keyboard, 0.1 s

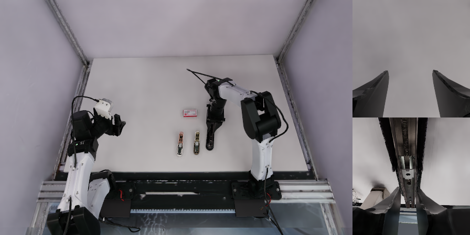R 141 920 448, -10 98 -17, 99 8 -14, 16. L -284 797 436, 38 43 82, 91 0 -41, 59. Camera 957, -3 87 49, 100 3 0

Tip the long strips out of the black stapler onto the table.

R> x16
